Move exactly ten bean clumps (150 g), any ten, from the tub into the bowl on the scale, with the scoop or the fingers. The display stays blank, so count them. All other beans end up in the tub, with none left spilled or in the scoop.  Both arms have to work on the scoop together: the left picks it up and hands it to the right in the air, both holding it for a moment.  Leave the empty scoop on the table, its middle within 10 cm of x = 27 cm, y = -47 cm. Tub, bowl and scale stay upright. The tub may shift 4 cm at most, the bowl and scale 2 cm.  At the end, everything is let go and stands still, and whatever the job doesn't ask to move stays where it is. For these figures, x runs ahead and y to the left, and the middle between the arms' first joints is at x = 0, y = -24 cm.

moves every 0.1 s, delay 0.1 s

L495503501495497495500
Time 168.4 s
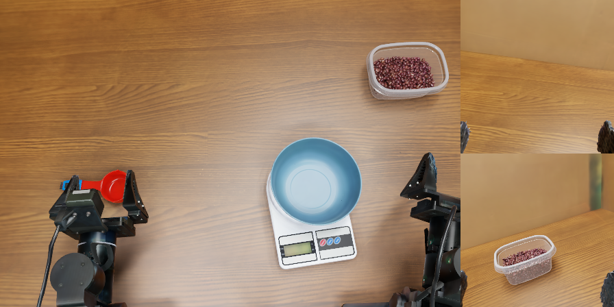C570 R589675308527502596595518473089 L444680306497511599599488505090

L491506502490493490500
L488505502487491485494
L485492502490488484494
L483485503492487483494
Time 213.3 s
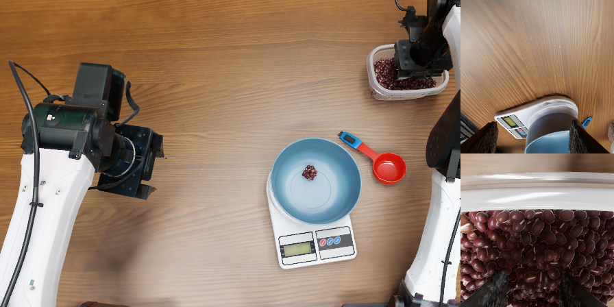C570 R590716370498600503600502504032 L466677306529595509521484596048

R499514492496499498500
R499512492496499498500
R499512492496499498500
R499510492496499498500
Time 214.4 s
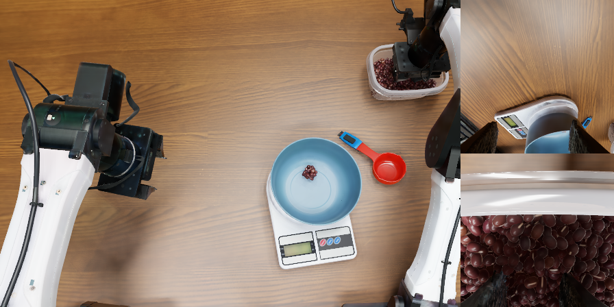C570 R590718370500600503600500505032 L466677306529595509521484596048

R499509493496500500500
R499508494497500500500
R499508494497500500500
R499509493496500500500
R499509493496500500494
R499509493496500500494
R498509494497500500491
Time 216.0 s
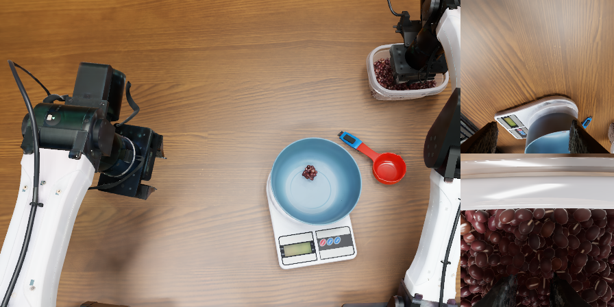C570 R589719369499600501600501505020 L466677306529595509521484596048

R490439502516500499490
R483432498518500500490
R485440501516500501490
R488453506513500501490
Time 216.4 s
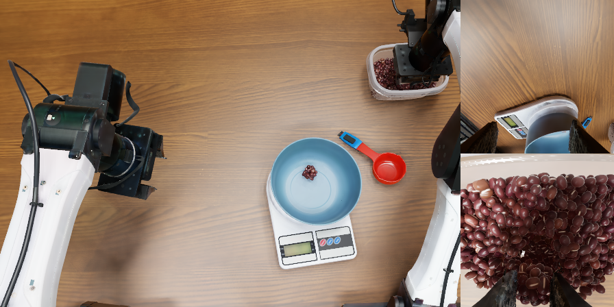C570 R587709365500600508600499505020 L466677306529595509521484596048

R493467509510500501490
R495473508508500501490
R495472509509500501490
R495472509509499501490
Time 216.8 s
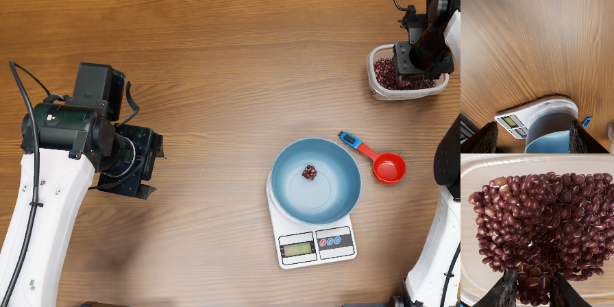C570 R586707365500600509600499504020 L466677306529595509521484596048

R495473508508499501490
R496478506506499501490
R498488504504500501490
R499496504
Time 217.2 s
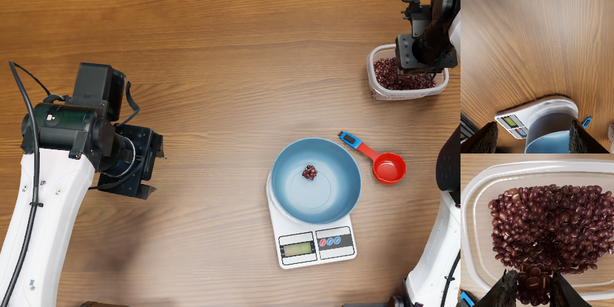C570 R585701366499599515600500505020 L466677306529595509521484596048

R500498503
R501498502
R501498502
R501498502
R501498502
R501498502
R501498502
hold
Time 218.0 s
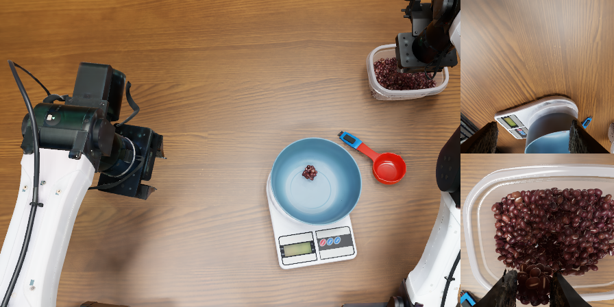C570 R585701367499599517600500504020 L466677306529595509521484596048

hold
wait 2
R490498489498496499490
R480494479498493499490
R472492469496489498490
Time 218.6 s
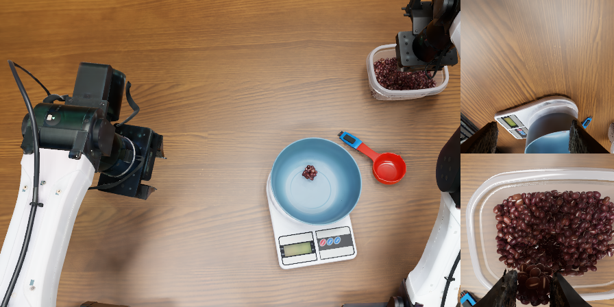C570 R583699366499599517600500506020 L466677306529595509521484596048

R469493465496488498490
R471498463495487498490
R472501462493487498490
R473501463493487497490
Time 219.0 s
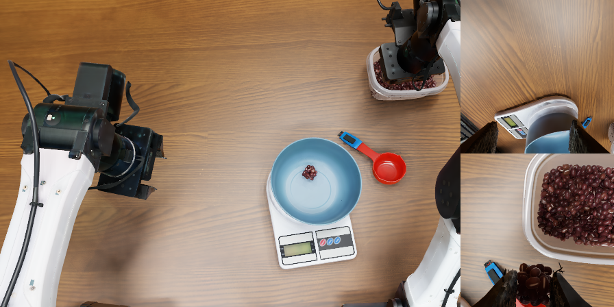C570 R572694356497599516598500517020 L466677306529595509521484596048

R473501462493487497490
R473501460493486497490
R474501460493486497490
R475502460493486496490
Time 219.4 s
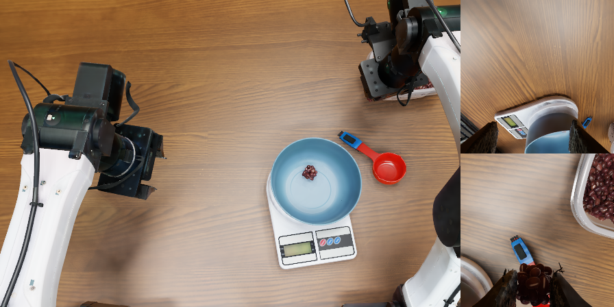C570 R561690346496599513595500530020 L466677306529595509521484596048

R475504460492486496490
R475505460492486496490
R476506460492486496490
R476508460492486495490
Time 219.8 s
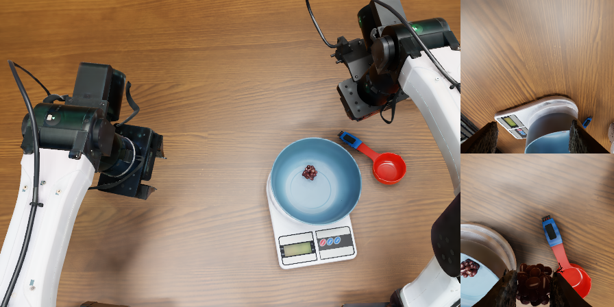C570 R550688336495599509590500543020 L466677306529595509521484596048

R477509460493485495490
R478512460493485495490
R479514460492484494490
R481523463493488495490
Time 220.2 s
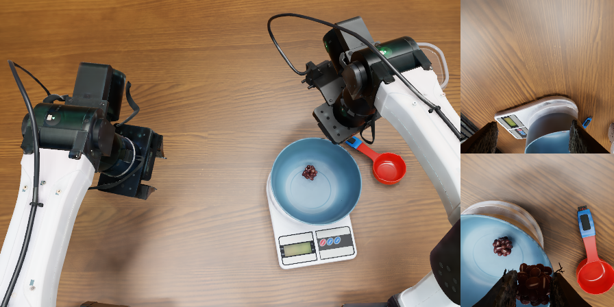C570 R540688325496600506583501556020 L466677306529595509521484596048

R483531465494491495490
R487539469495496495490
R490542472495499495490
R492543473495501495490
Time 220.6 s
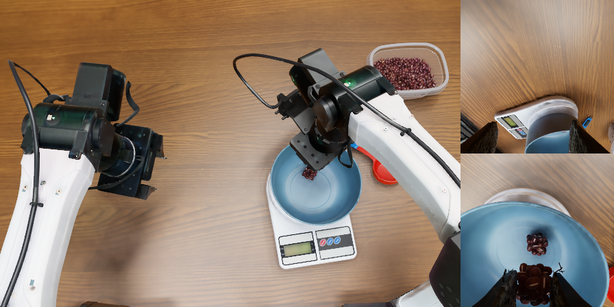C570 R532697317496600503577501564020 L466677306529595509521484596048

R493544473496502495490
R499533479496502495490
R506522484496502495490
R509514491497502495490
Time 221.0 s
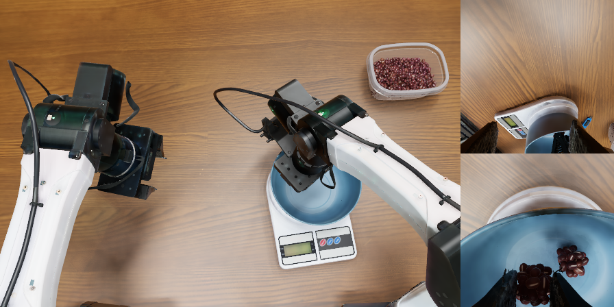C570 R528705312496600502577502563020 L466677306529595509521484596048

R509513492497501495490
R509513492497500495490
R509513492497500496490
R507508493497500496514
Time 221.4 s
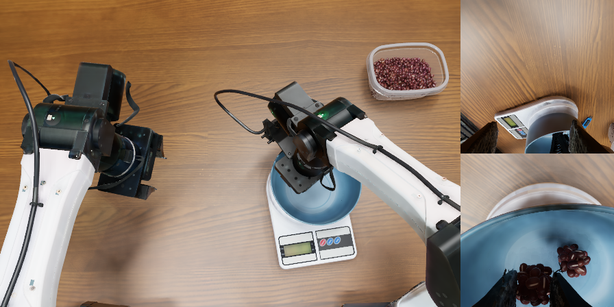C570 R529706311498600501578501562020 L466677306529595509521484596048

R504502496498500497513
R509490504498500498509
R514480511
R514470521
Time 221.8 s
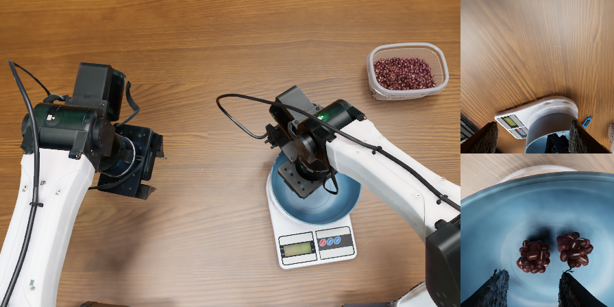C570 R532705310501600498579500561031 L466677306529595509521484596048

R515465527503498502500
R518468528503498501500
R521472530502499501500
R525482533503503501500
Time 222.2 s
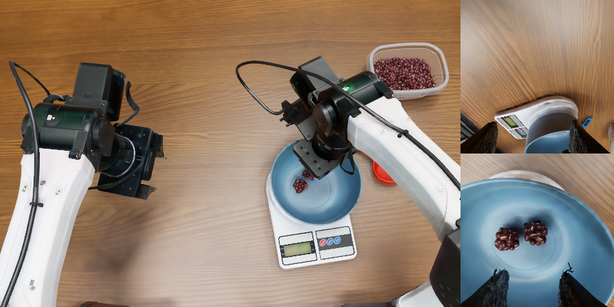C570 R538694317500600500581500559031 L466677306529595509521484596048

R527492534503507501500
R529500533502509501500
R529502533502510501500
R530503534503510501500
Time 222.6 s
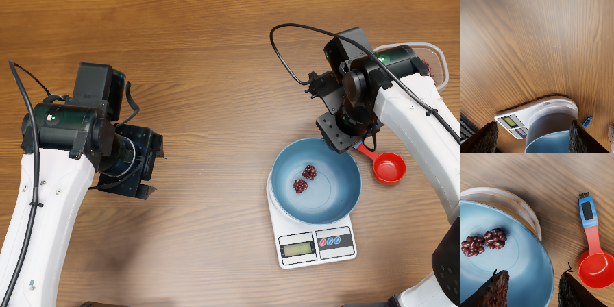C570 R548692327499600504587499549031 L466677306529595509521484596048

R530503534503510501500
R531504534503509501500
R531505534503508501500
R532506533503508501500
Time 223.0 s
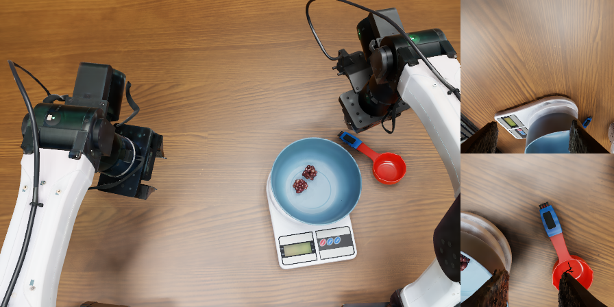C570 R558693337499600507593498537031 L466677306529595509521484596048

R532506533502507502500
R532507532502507502500
R532507532503507502500
R532508532503507502500
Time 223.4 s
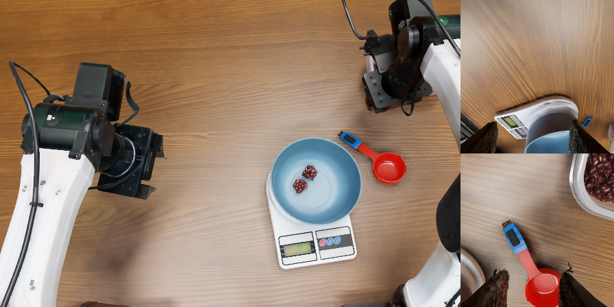C570 R569695346500599510597498526031 L466677306529595509521484596048

R532507532503507502500
R532508532502507502500
R532508532502507503500
R529508529502506503500
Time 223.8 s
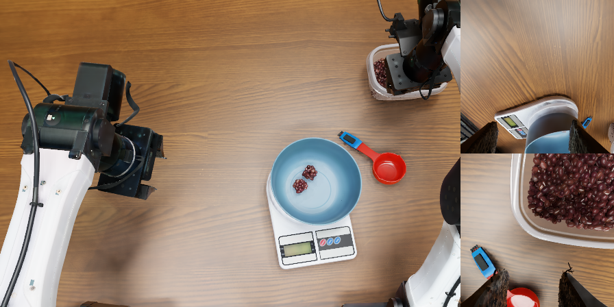C570 R580696357501599514599497516031 L466677306529595509521484596048

R525509523501505503500
R520508519501504503500
R512506513500503503500
R510506511500502503500
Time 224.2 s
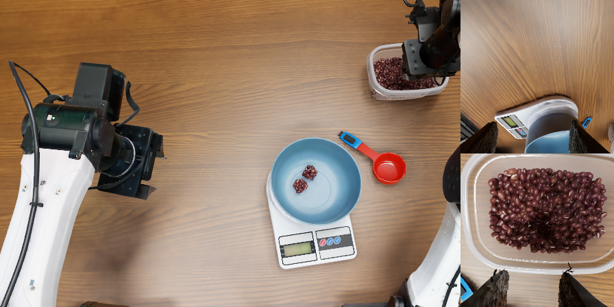C570 R588698363501599516599497510031 L466677306529595509521484596048

R510506511500502503500
R511507511500503503500
R510507509500503503500
R509507508500502503500
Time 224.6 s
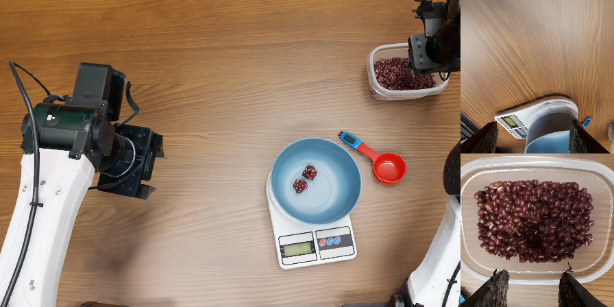C570 R591698365501599517600497508031 L466677306529595509521484596048

R508506508500502503500
R508506508500502503500
R508507508499503503500
R506507506499502503500
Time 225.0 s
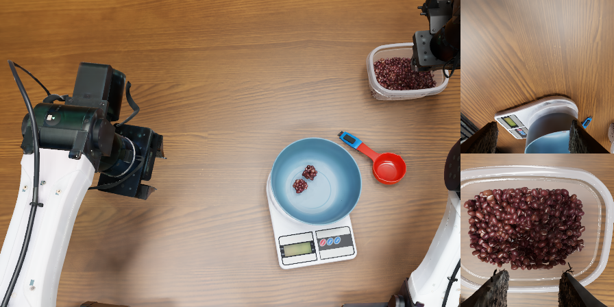C570 R593698367502598517600497506031 L466677306529595509521484596048

R504507505499501503500
R502506503499501503500
R502505503
R502505502
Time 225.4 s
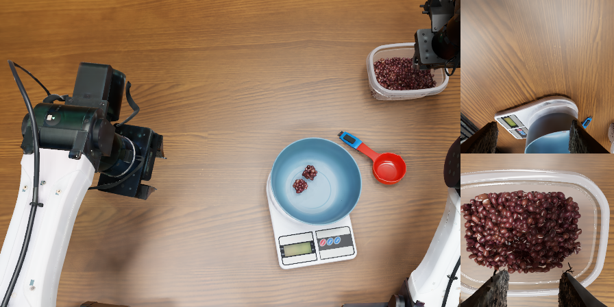C570 R593698368501598517600498505031 L466677306529595509521484596048

R502506502
R501506501
R500504501
hold
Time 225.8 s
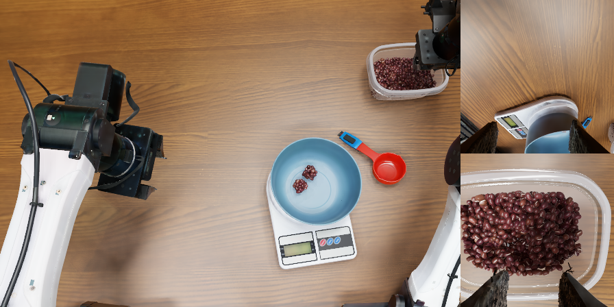C570 R594700368499599516600500504031 L466677306529595509521484596048

hold
hold
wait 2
R493506504498505500500
R486513507496510500500
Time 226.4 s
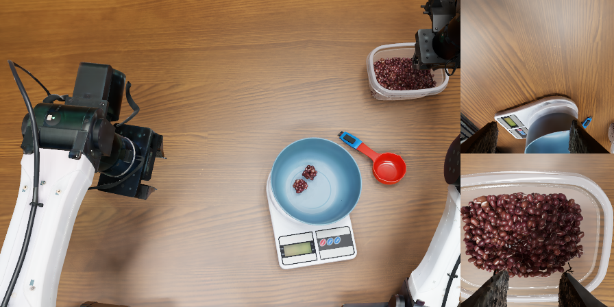C570 R594700368499599516600501503031 L466677306529595509521484596048

R480520510495513500500
R475523511494515500500
R475521511495516500500
R478519512495517499500
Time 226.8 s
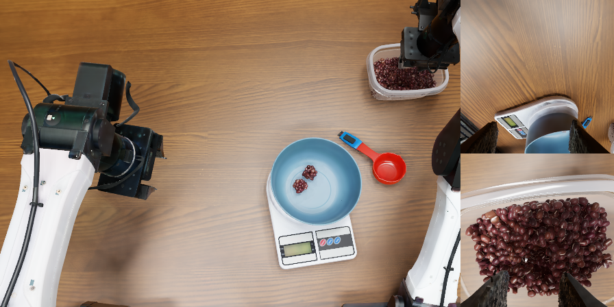C570 R587707372498599510599503490031 L466677306529595509521484596048

R487512508497513498500
R494513504497508497500
R499513499497504497500
R500514498497502497500
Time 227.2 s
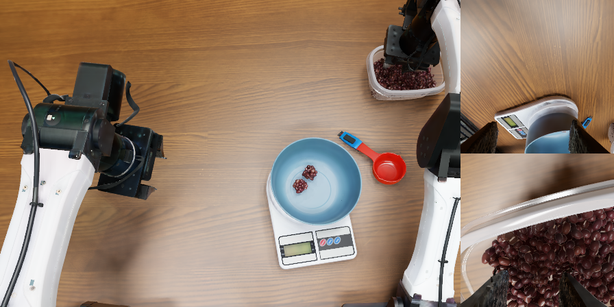C570 R583712373498600506598503479031 L466677306529595509521484596048

R500515496496500498500
R499516495496500498500
R499516495496499498500
R499514495496499498500
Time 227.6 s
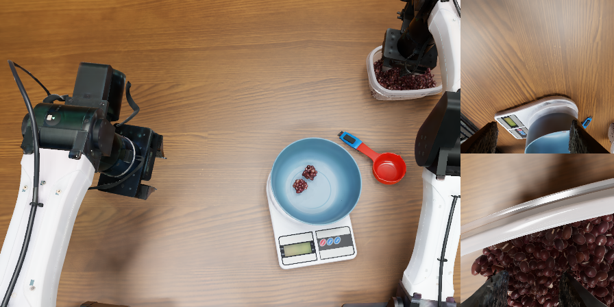C570 R583715373498600504598503478031 L466677306529595509521484596048

R499515494496499498500
R499516493496499498500
R499517492496499498500
R499516492495499498500
